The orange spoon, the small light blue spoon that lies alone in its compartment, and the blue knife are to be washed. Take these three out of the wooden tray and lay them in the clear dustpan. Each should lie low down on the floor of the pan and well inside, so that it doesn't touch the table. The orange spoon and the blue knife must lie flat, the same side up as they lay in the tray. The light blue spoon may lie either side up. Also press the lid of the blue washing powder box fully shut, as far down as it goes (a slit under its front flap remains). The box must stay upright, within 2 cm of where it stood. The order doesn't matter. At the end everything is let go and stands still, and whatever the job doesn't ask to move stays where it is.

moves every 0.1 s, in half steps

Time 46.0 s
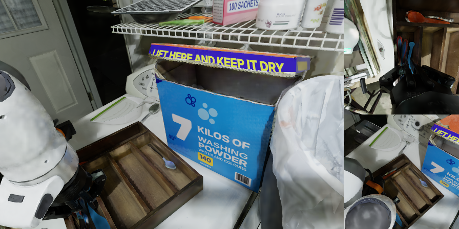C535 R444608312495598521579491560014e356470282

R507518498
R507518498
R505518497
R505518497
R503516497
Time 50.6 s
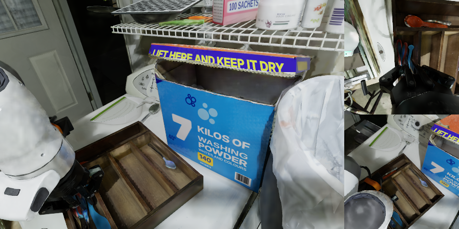C535 R442606314496598521580490559014e353470281

R504498499
hold
R503500503500498498486
R504502507500498498486
R504504507500498498488
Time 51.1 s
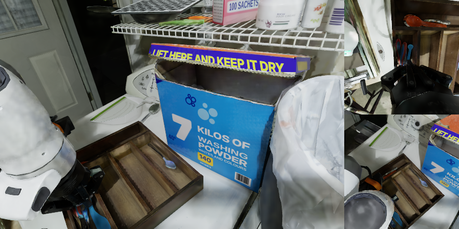C535 R443606314496598521580490559002e353470281

R502506507
R502512507
R502516507
R504516507
R504512507
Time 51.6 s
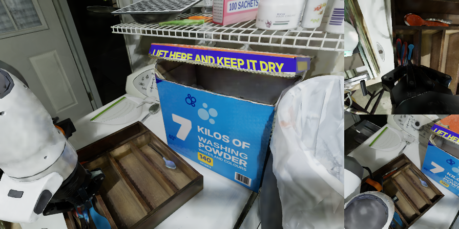C535 R443608314495598521580491559000e355470282

R504508509
R506506510
R504506509
R504506509
R502506507
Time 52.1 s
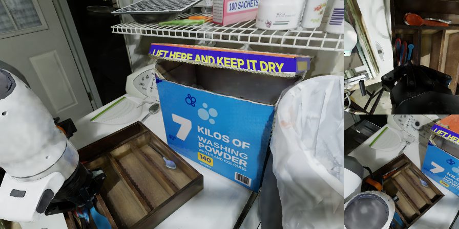C535 R444608314496598521580490559000e356470282

R500506506
R497506503
R494506500
R494506499
R494506499
R494506499
R494506499
R494506499
R494506499
R493506496
R489506495
R487506493
R486506490
R482506489
R481506487
R481506487
R481506487
R481506487
R481506487
R481506487
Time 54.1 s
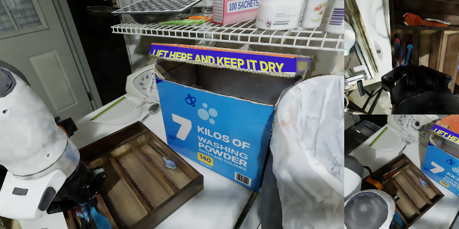C535 R444608315497598521579489560000e356470282

R481506487
R481506487
R481506487
R481506487
R481506487
R481506487
R481506487
R481506487
R481506487
R481504487
R481502487
R481502487
R481502487
R481502487
R481502487
R482502489
R484502490
R490502491
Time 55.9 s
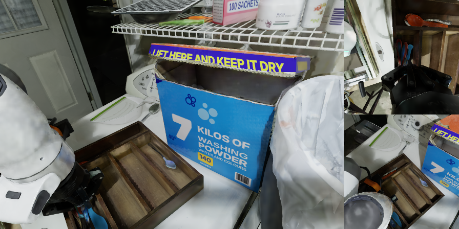C535 R442608314498597522580488559000e354470281

R494500492
R495500495
R499500496
hold
hold
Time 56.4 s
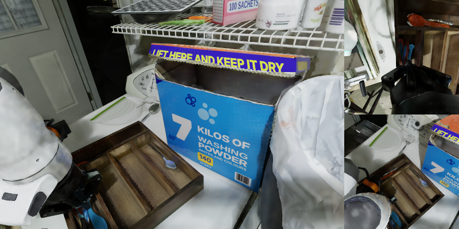C535 R442608314498598522579488560000e353470281

hold
R504500501
R507500504
R512500503
R516502500
R523502498
R529502493
R529502493
R532502490
R532502488
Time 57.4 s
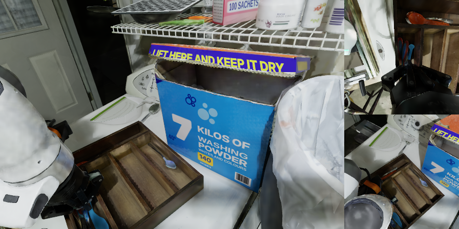C535 R443608313498598522579488560000e354470281

R532502490
R532502488
R533502486
R528502489
R525502490
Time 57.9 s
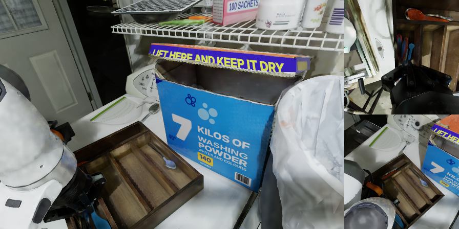C535 R445608311498597522579488560000e356470281

R524502494
R524500494
R524500494
R524500494
R524500494
R524500494
R524500494
R524500494
R524500494
R524500494
R524500494
R524500494
R525500492
R525498492
R525498492
R525498492
R522498495
R516496500
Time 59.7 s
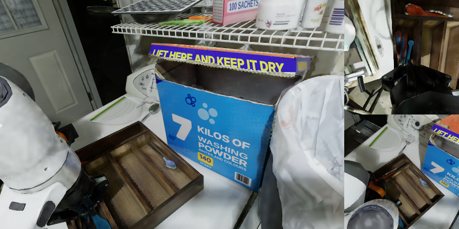C535 R447608310497598521580489560000e358469282

R508496502
R499492504
R493488504
R491488504
R489486503
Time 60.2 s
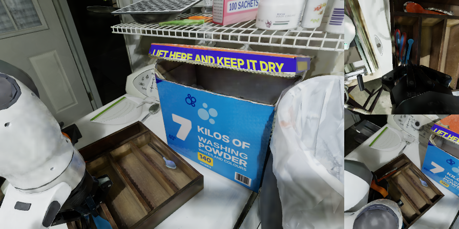C535 R448608309496598521579490560000e360469283

R488486505
R490486506
R490486506
R490486506
R490486506
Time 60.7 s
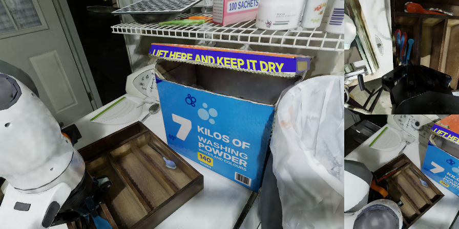C535 R448608309496598521579491560000e360469283

R492486506
R492488506
R493492504
R493498502
R496500501
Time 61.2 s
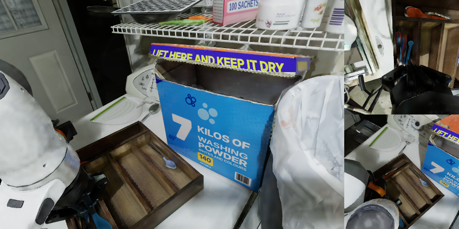C535 R447606310497598522579489560000e356470282

hold
hold
R504504501
R504504499
R504504499
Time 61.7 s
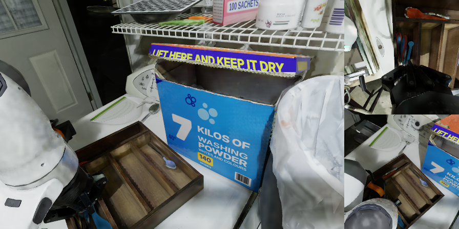C535 R446606310497598522579489560000e356470282

R504504499
R504504499
R504504499
R504502499
R504504501500506502515
R503504503500512500515
R505504503500510500513
R505504503500506498500
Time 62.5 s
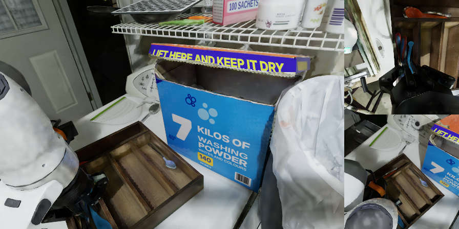C535 R446607310497598521582490557016e356470282

R505504503
R505504503
R503502503
R503502505
R503502505
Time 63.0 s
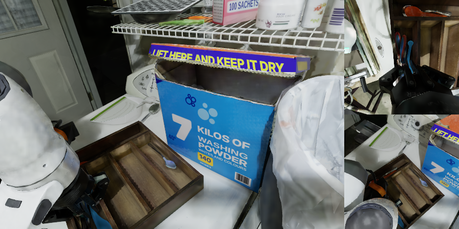C535 R446607310497598521582490556016e357470282

R501502504
R499500504
hold
hold
hold
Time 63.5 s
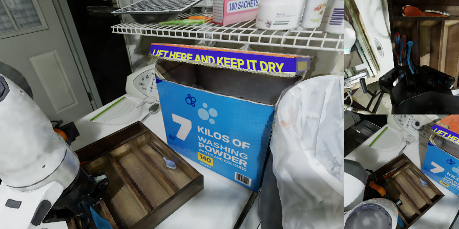C535 R446607310498598522583490556015e357470282

hold
R503498503
R505498503
R505498503
R505498503
R503500503
R503502503
R503506503
R503508503
R501514502
R501516502
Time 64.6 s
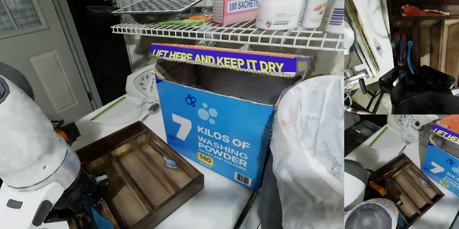C535 R447608310498598522583489555015e358469283

R500514502
R500512502
R500510500
R498508500
R498508500
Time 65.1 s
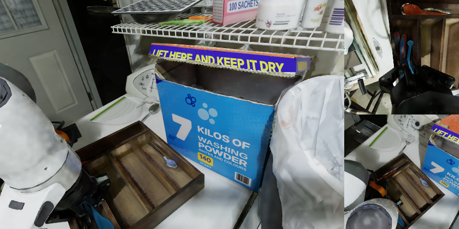C535 R447609311499598522583489555015e359469283

R498508500
R498508501
R498506500
R498504500
R498504500
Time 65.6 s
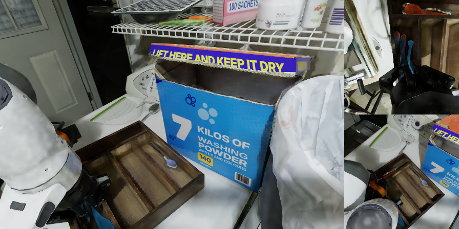C535 R447609311499598522582489556015e359469283

R498504500
R498504500
R498504500
R498504500
R498504500
R498504500
R498504500
R498504500500500502485
R498504500500500502485
R496504499500500502487
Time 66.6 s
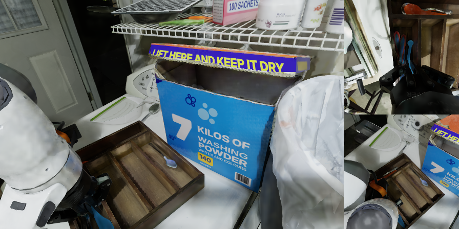C535 R447609311499598522582488556013e359469282

R496504499500500502488
R496504499500500502488
R496504499
R496504499
R496504499
R496504499
R496504499
R496504499
R496504499
R496504499
R496504499
R496504499
R496504499
R496504499
R496504499
R496504499
R496504499
R496504499
R496504499
R494478500
R491454502
R491424504
R489396503
R492366498
R495346495
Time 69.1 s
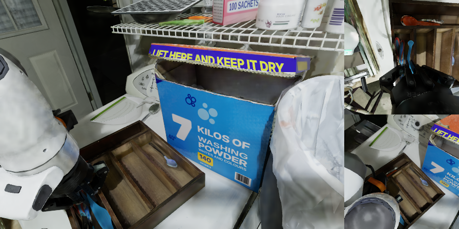C535 R447600313496597524581490557013e352471281

R492356508495498497490
R488374524495490497490
R480414536492476498490
R478446546492464500490
R477470558492454500490
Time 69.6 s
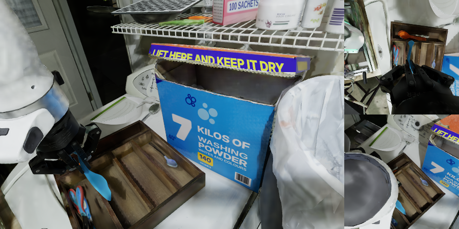C535 R446583322495597524573487567012e341474278

R477480566492448500490
R479484573493446502490
R482484578493444502490
R485482581493444502490
R487482583495444503490
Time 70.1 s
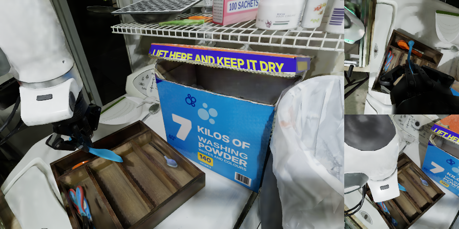C535 R442583338489598519545487588012e349472277

R488482586495446503490
R488482586495446505490
R488482586495446505490
R488482588497444505490
R490482588497444503490
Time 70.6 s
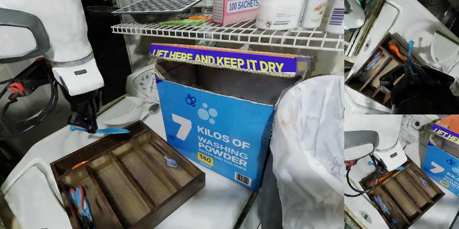C535 R439584356484598514511488599012e361469283

R490480588497444503490
R490480588495446503490
R490478588495446503490
R492478587495446503490
R492478587495444503490
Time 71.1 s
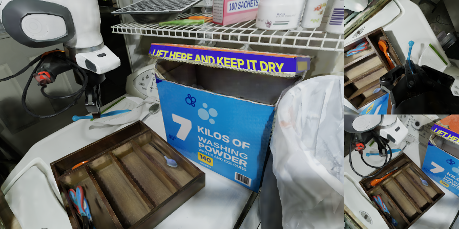C535 R436584374480598508477488596012e371468292

R495478585495444503490
R497478584493444502490
R499478582494444500490
R502478581492444500490
R504478580492444498490
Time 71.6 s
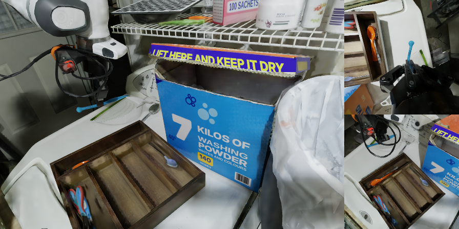C535 R432584392478597501445487582012e380470304

R506476580492444498490
R509478568492444498490
R510478556493444496490
R513488553493452496490
R513498555493460496490
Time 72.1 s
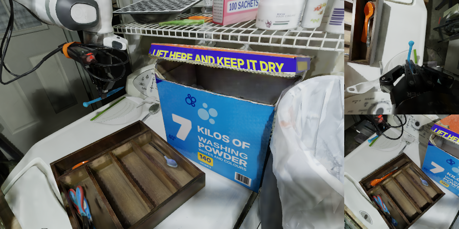C535 R430586407479598494421487560012e387474316

R511514552493476496490
R513522547493486496490
R515524537495494497490
R520512526495496495490
R524506521498498493490
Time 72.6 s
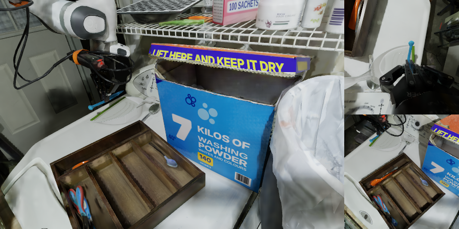C535 R428595415478597490416486553012e392479325

R525500515498500493490
R524496512500500492490
R524494510500500492490
R522492510498500491490
R523490508498500491490
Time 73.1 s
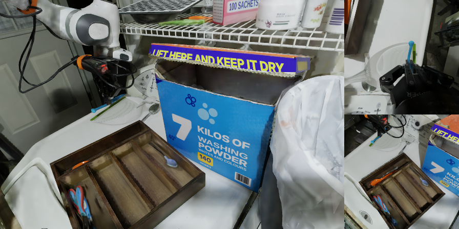C535 R428600417477597489416486552012e394481328

R523488508498502491490
R523488508500502492490
R523484506500502492490
R522480504498502491490
R522474502498502491490
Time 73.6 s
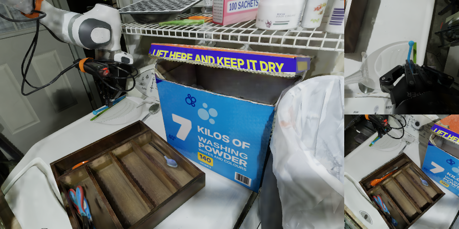C535 R428603418477597489416486552012e395482330

R522472502498502491490
R522470502498502491490
R523470500498502491490
R517472498500504494490
R510478494
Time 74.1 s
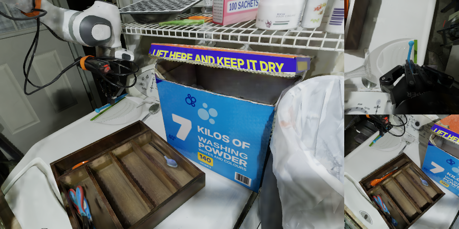C535 R430601420481598490416489552012e395482330

R503484488
R500488485
R497492487
R495496488
R494500492
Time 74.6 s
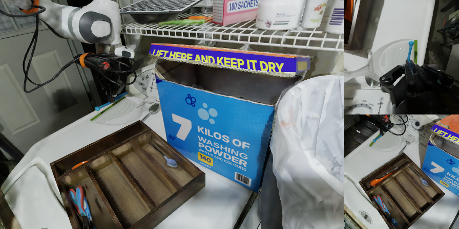C535 R431599419481598490416489553012e395482329

R495502495
R495504495
R497502497
hold
hold
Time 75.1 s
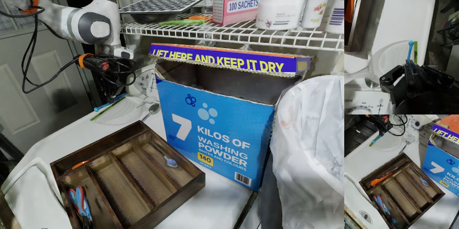C535 R430599418481597489416489553012e395482329

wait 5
R501520504
R500534506500498500490
R502544509
R505548514
R506548516
R506544516
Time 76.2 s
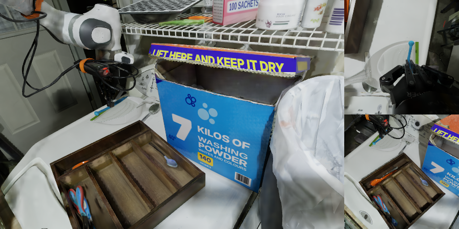C535 R429604418480597488416489553012e396482330

R507540514
R507534514
R507532514
R507532514
R507530512
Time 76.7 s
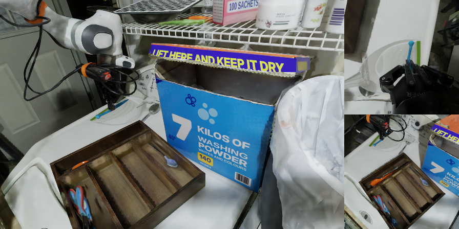C535 R429607418480597488416489554012e397484331

R507526512
R507520512
R509516513
R509516513
R507514512
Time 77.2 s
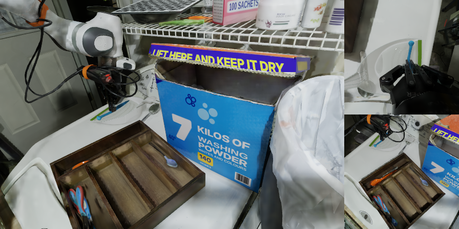C535 R430609418480597489416489553012e397484332

R504510509
R502506509
R501508504500498500493
R501510504
R501508502
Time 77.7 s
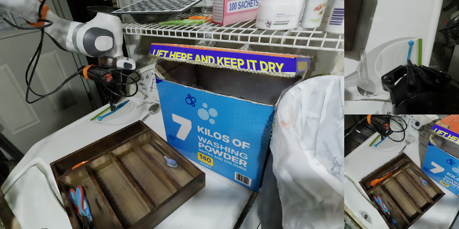C535 R430609419481598489416490553000e397484332

R501508502
R501508502
R501508502
R501508502
R500508502
R500508502
R500508502
R500466502
R500424502
R501382496
R498348483
R497358448499506498500
R495382416501512496500
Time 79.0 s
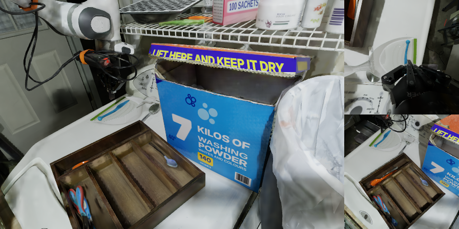C535 R432594421483598490415490552000e394481328

R494414395501516494500
R493446376500520494500
R488466369501522494500
R488478369504524493500
R487482398505520495500
